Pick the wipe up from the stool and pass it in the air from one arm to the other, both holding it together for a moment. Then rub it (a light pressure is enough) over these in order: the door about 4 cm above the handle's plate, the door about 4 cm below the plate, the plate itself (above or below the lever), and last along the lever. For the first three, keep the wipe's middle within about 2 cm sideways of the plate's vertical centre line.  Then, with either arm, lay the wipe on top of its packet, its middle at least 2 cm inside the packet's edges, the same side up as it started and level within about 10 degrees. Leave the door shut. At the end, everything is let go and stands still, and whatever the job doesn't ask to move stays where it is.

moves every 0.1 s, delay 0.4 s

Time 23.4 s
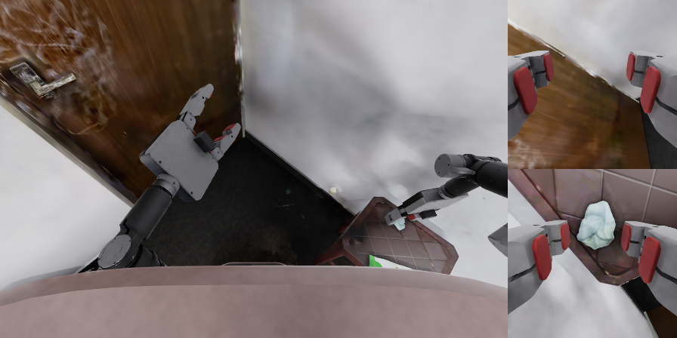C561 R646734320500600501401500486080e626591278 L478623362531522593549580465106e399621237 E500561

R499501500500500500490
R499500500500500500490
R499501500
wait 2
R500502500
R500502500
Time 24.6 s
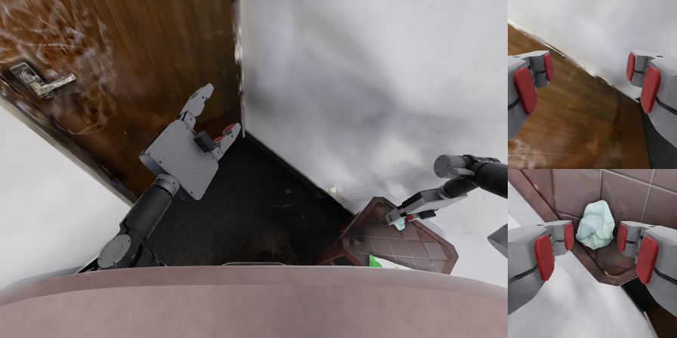C561 R645734320500600501401500486068e626591278 L479622362531522593549580465106e399621237 E500561

R500502500
R500502500
R500502501
R500503500
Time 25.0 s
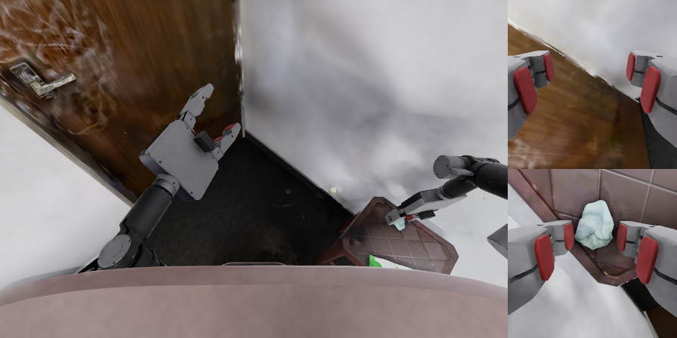C561 R645735320500600501401500486068e626592278 L479622362531522593549580465106e400621237 E500561

R501503501
hold
R500502500
hold
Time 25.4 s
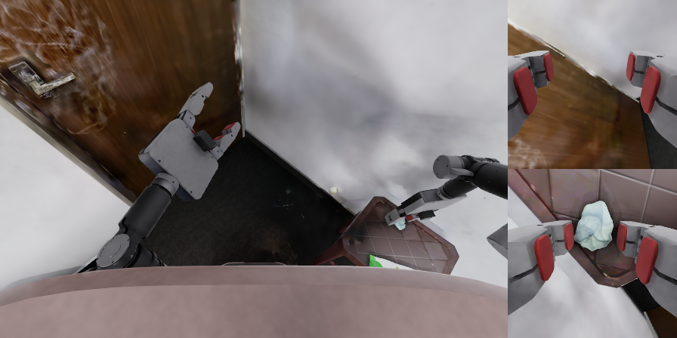C561 R645735320500600501401500486068e625591278 L478621362530522593549580465106e400620237 E500561

hold
R500502500
R500502500
R500502500
R501502501
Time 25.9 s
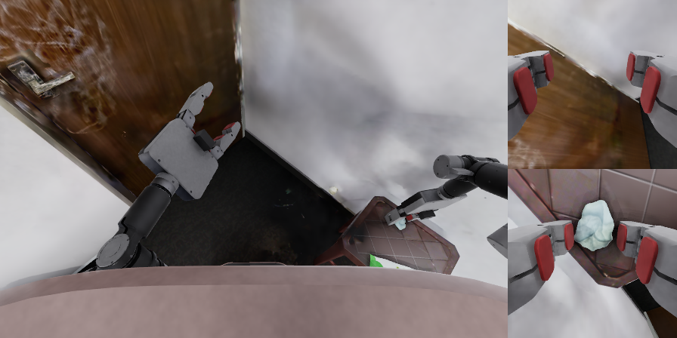C561 R645735320500600501401500486068e625592278 L478621362531522593549580465106e400621237 E500561

R501502500
R500500500
R500500500
hold
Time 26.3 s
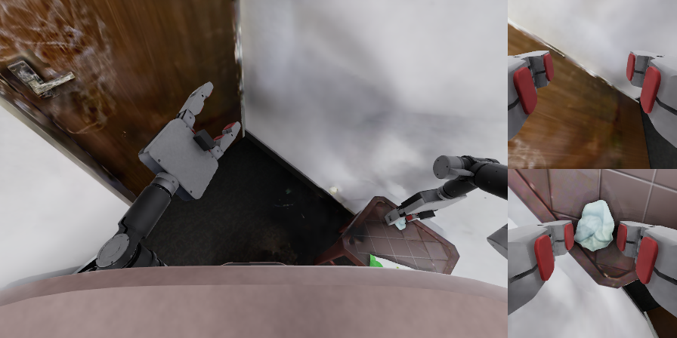C561 R645735320500600501401500486068e626592278 L478621362531522593549580465106e400620237 E500561

hold
R500501500500500500487
R500502500500500500487
hold
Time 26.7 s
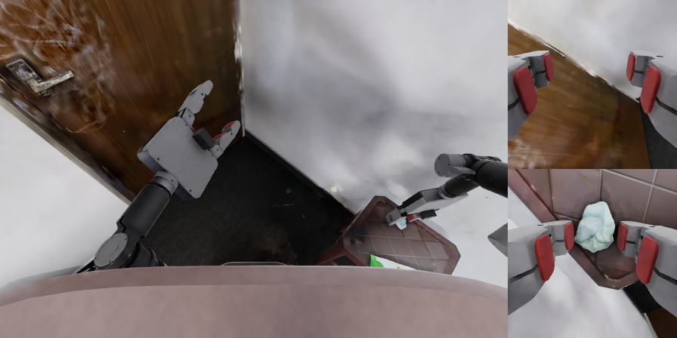C561 R645734320500600500401500486068e626591278 L478620362530522593549580465106e400621237 E500561

hold
hold
hold
hold
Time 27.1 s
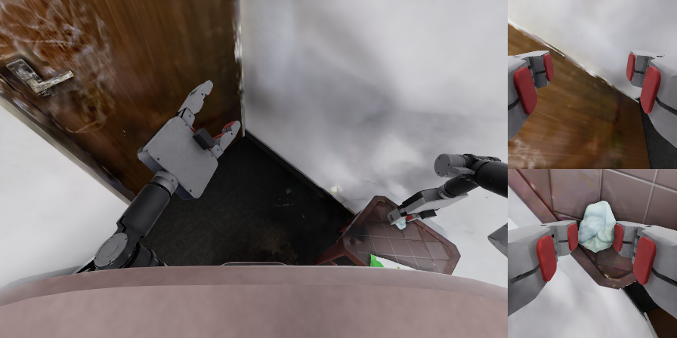C561 R645734320500600501401500486054e626591278 L479620362531522593549580465106e400621237 E500561

R500504500500500500487
R500505500500500500487
R499503500
R500501500499500500508 Le499505501
Le499505501
R500502502
R500500499500500500505
